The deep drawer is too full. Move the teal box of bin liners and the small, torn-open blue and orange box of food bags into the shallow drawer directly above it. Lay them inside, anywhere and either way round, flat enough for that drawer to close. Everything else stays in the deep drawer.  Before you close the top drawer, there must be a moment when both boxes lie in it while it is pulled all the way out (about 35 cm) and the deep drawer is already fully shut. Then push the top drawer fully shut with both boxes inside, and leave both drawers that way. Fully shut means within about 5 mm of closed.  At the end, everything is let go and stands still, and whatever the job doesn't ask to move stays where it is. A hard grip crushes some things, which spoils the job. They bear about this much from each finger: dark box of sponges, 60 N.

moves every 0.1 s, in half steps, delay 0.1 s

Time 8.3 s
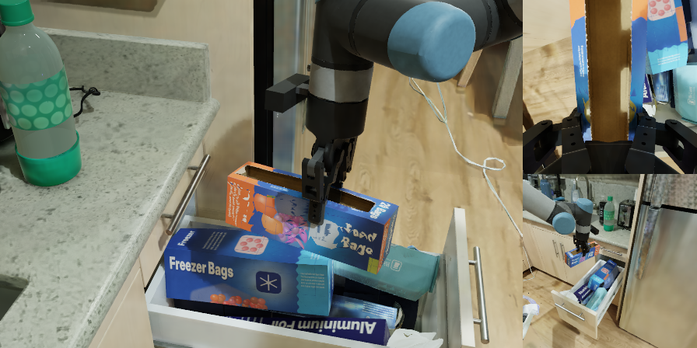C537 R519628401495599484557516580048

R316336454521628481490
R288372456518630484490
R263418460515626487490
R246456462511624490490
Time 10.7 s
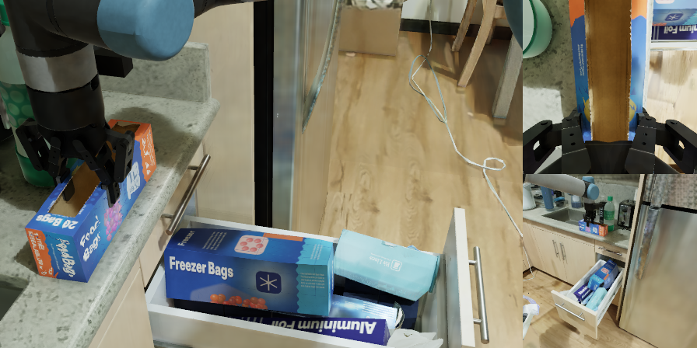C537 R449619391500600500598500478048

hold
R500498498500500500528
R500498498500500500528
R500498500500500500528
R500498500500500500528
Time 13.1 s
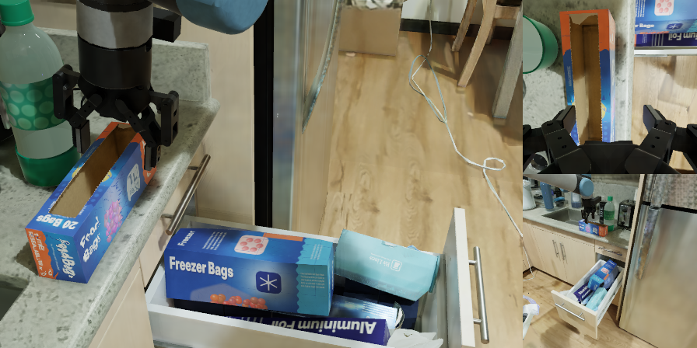C537 R463608397478597504595522478076

R665580634525500599460
R644608649526500601490
R623630660526500603460
R612644670526500603475
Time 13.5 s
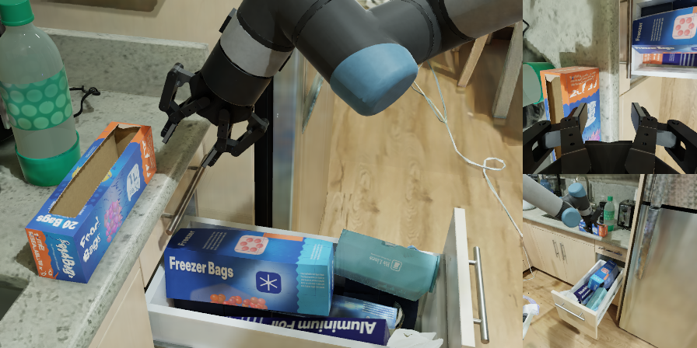C537 R480617414442581513578559481036

R597652666525500599489
R586656661524500593489
R552650641519500573495
R518646620515498555500
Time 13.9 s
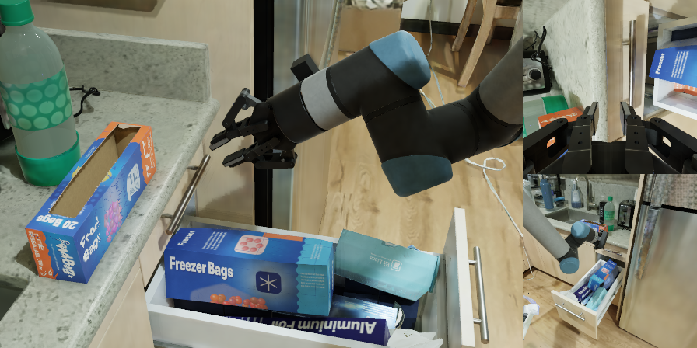C537 R489633434416551519550586488026

R495618585508498533500
R479594561505500520500
R481562536502500509500
R487540519
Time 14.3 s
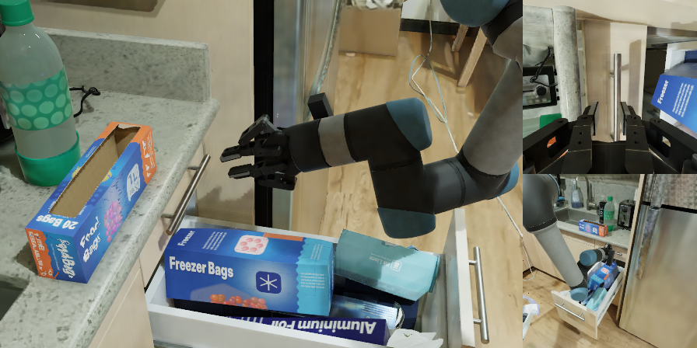C537 R488646444410538521537592492025

R494522509
R497514503
R500510500
R500508500
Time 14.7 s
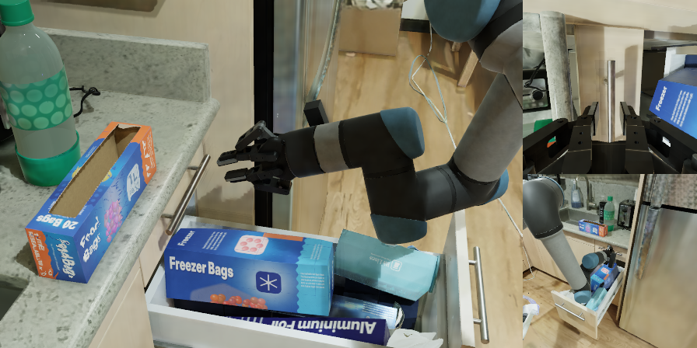C537 R487649445410538521537593492025

R500506498
hold
hold
hold
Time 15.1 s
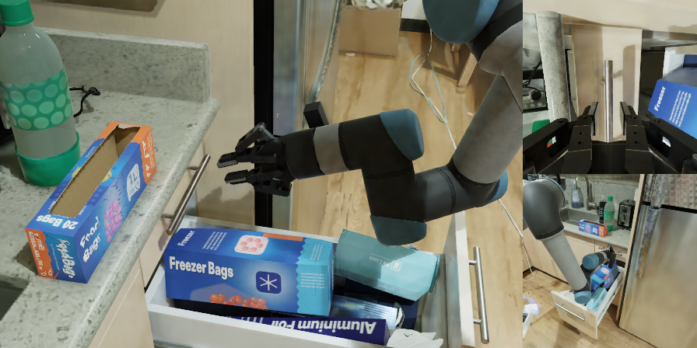C537 R487649445410538521537593492025

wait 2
R491502502
R483506504
R459516508
R437526513
R428530517
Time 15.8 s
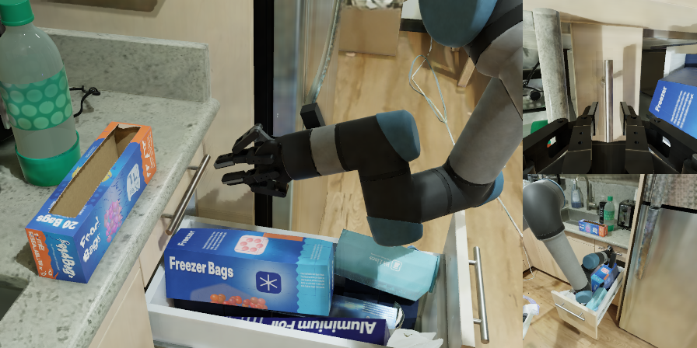C537 R484650446410538521537593492025

R425532519
R434528517
R445524513
R463516509
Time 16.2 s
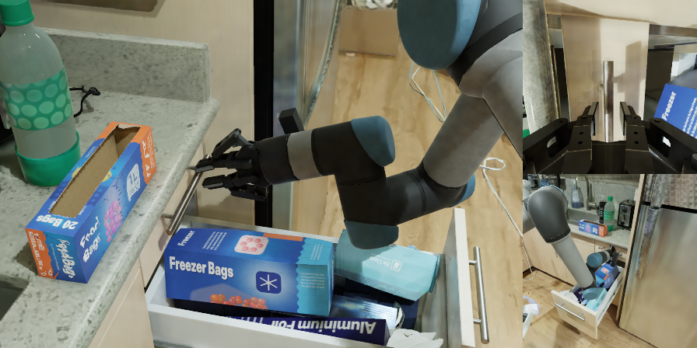C537 R476654448410538521537593492025

R476510506
R486506505500500500492
R493504502500500500492
R497502503500500500492
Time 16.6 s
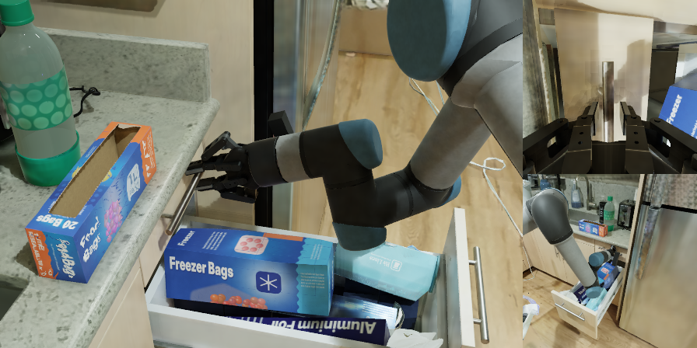C537 R473655448410538521537593492025

hold
hold
hold
hold
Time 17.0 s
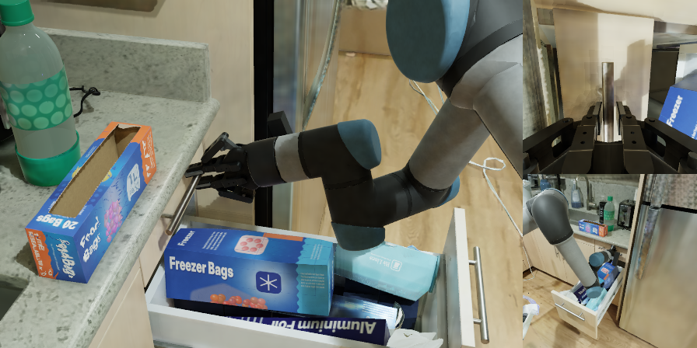C537 R473656448410538521537593492017

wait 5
R504500499
R509500498
R518500494
R526498494499500498500
R544498490498500491500
R559498486497500487500
R585498482497500481500
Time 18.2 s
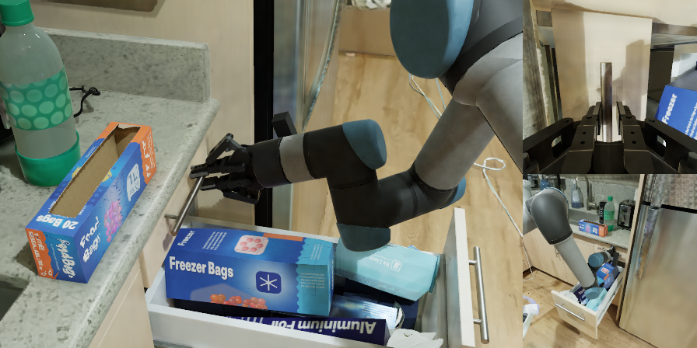C537 R476656448410540521539592491017

R605498476496500476500
R631498471493500471500
R651498465492500467500
R666498463492500465500
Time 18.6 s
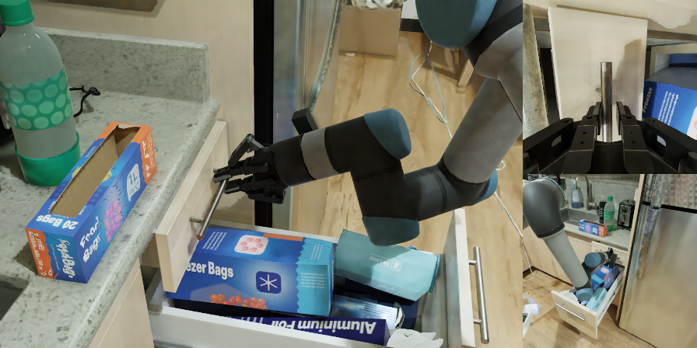C537 R489656445415549519548587489017

R677496459492500465500
R681496458495500472500
R681496458495500480500
R668496461497500487500
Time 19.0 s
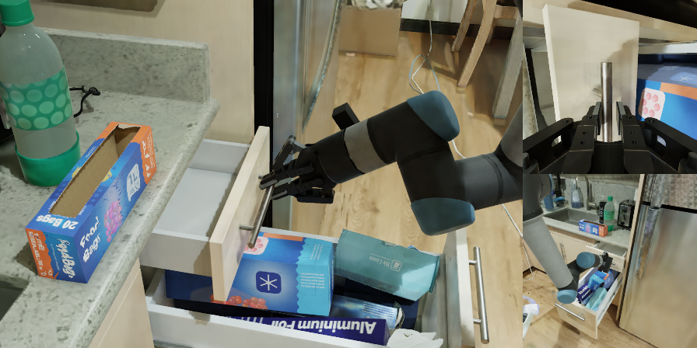C537 R510656440422561518559580487017

R655498464498500491500
R631498469500500494500
R612498474
R585498480
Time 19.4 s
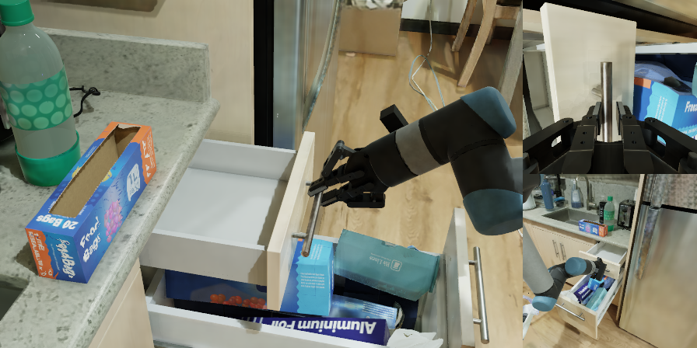C537 R528656436425564517562577486017

R564498485
R542498490
R524498494
R513498497
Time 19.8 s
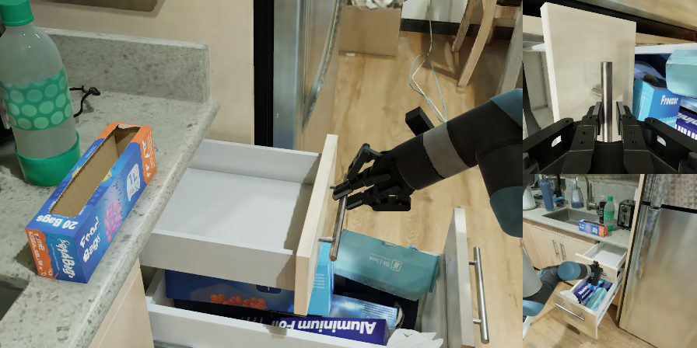C537 R535656434425564517562577486017

R507498498
R504498499
R502498499
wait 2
R504492499
R507484498
R526468494498500500513
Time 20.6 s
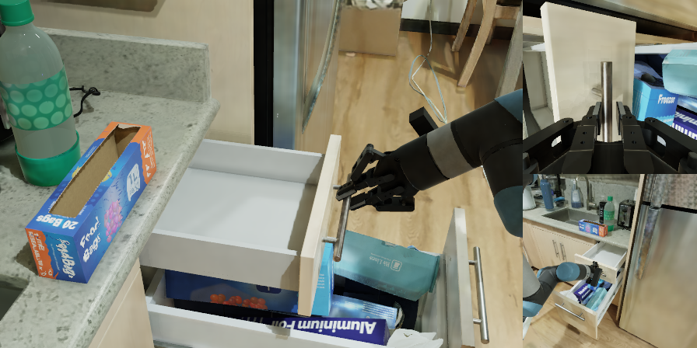C537 R536655434425564517563577486017

R546452491500500500513
R571448495509484496540
R593450500518468492540
R602470513532440485540
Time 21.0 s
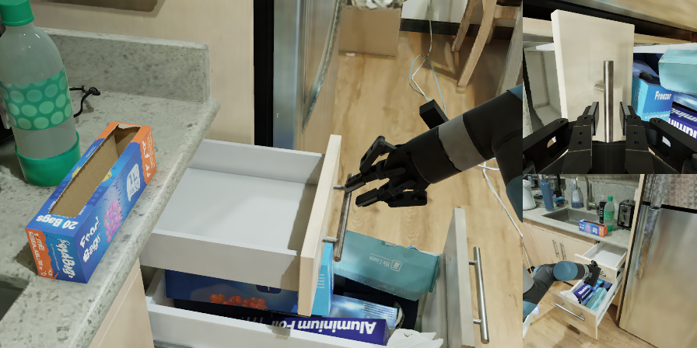C537 R542651433425565515564576489030

R605488524546418480538
R605502532555400477528
R604512538560390474513
R605516542564382473506
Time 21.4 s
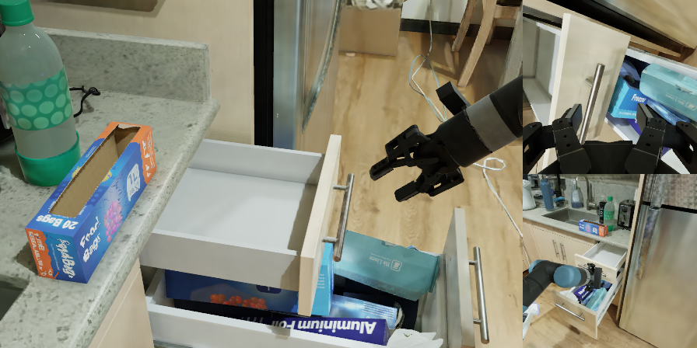C537 R554650436428570503568569524067

R606520545567378471500
R606522547567376471500
R606526547567378471500
R583540539556394475500
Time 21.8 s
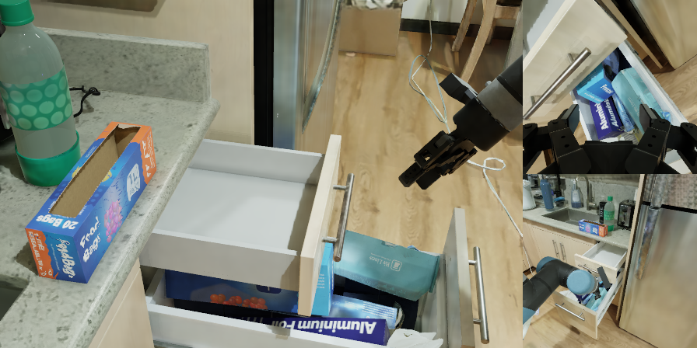C537 R566653441439579490551548572068

R561554529546412480500
R533558516530440487500
R511558507518462492500
R500544502512480495500
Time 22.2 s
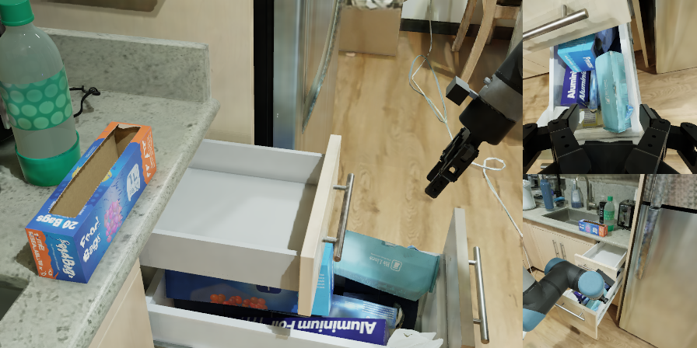C537 R573660444450585486526530592068

R496528501507490498500
R496516501
R496508499
R498504500
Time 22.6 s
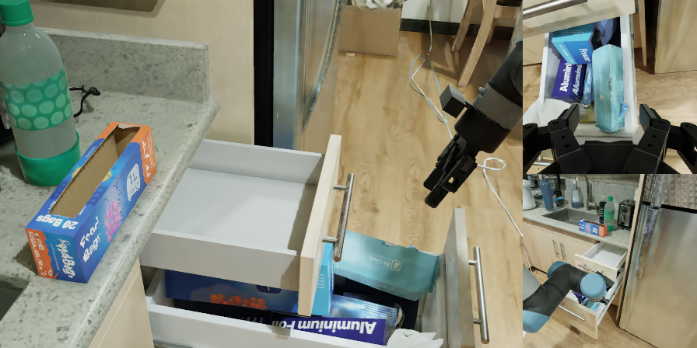C537 R572663444452586486522528594068

hold
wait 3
R492510498
R484520496
R465550493
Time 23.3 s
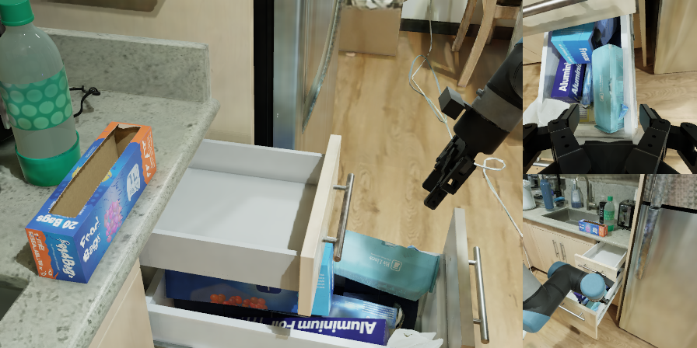C537 R572664444452586486522527594068

R445578490
R427604488
R413624485
R419620484
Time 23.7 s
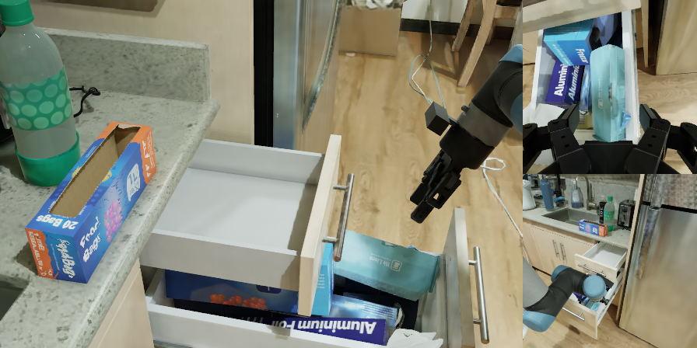C537 R565674443452586486521527594068

R428612484
R443590488
R457570491
R470546495
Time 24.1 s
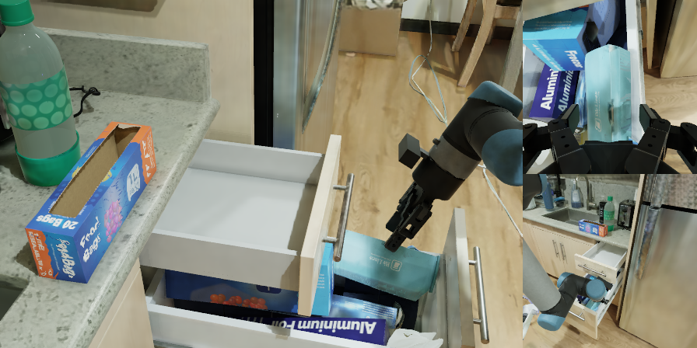C537 R557687441452586486521527594068

R482528500
R489514501500500500460
R495506503500500500460
R497502503500500500460
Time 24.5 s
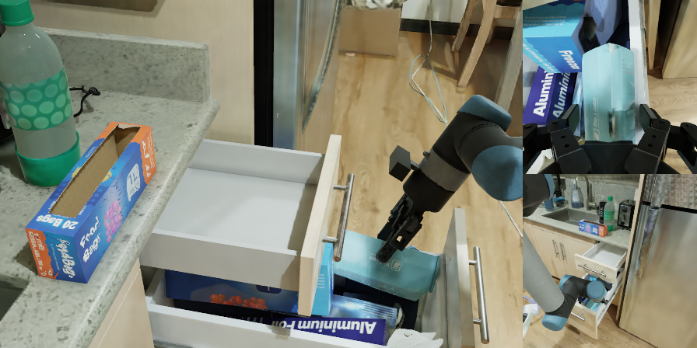C537 R555690440452586486521527594068

R499500504
R499498504500502500460
R499498504500502500460
R501498502500502500460
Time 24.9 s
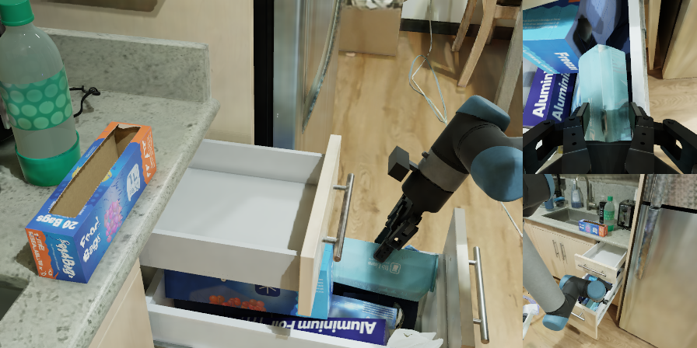C537 R554690440452586486522528594044

R501498502500500500460
hold
hold
hold
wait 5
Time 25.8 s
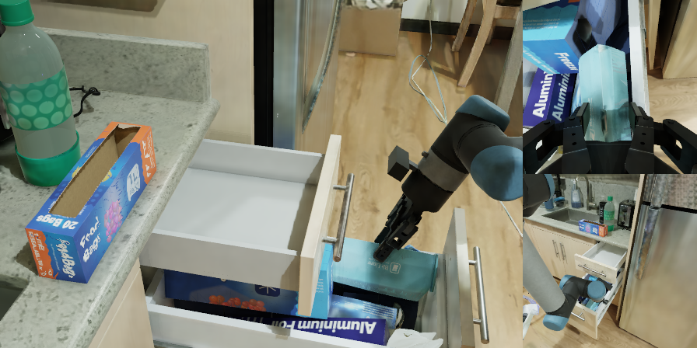C537 R554690440452586485521528594044

R500484502
R500470502
R500446502
R500426500
R506408510500500500460
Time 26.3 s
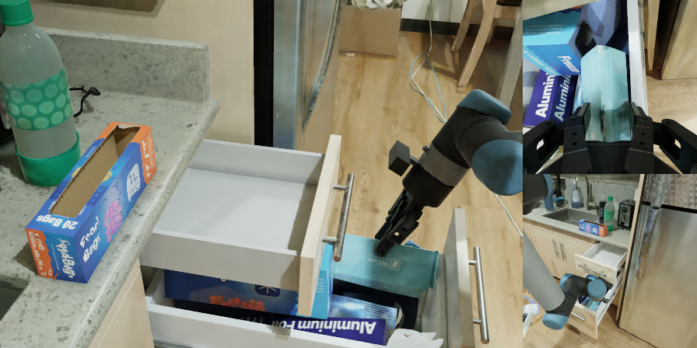C537 R555686441452586486521527594042

R512396519500500500460
R522392543500500500460
R527388564
R533390593
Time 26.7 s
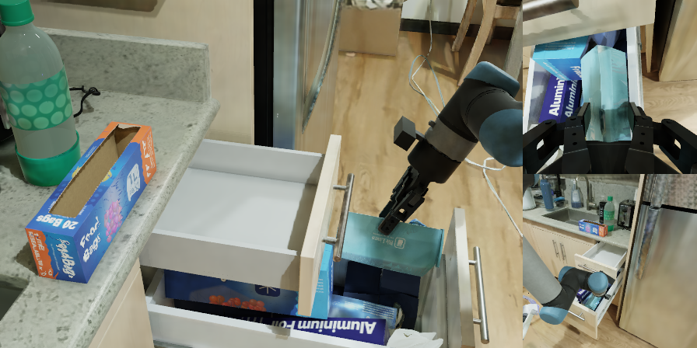C537 R556673445452586486521527594042

R534392613
R533386615497500497490
R532378611498500493490
R525360582496500484490
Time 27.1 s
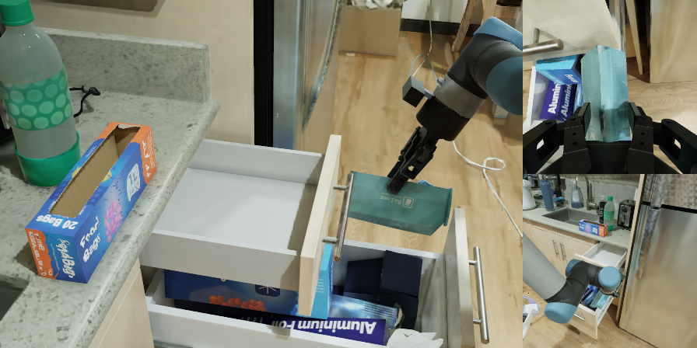C537 R560660458452587486522527594042

R517344556494500476490
R494334509492500467490
R469328468491500461490
R439322423489500454490
